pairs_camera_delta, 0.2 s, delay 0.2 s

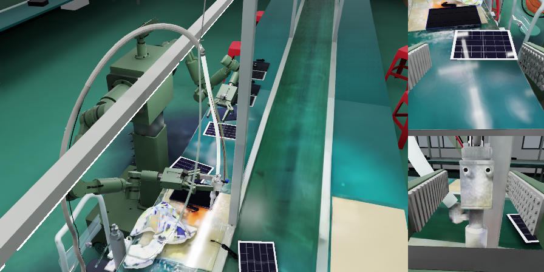R 35 198 1631, 98 9 -15, -17 55 -81, 58. L 60 -89 2059, -41 84 -36, -89 -26 38, 84. Camera 1277, 0 -83 -56

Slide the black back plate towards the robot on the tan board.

R: position x=-32 y=-5 z=+35 rotation rx=+2.1 ry=-3.1 rz=+8.0 grip=-18 | L: position x=+0 y=+0 z=+0 rotation rx=-0.1 ry=+0.0 rz=+0.0 grip=+1
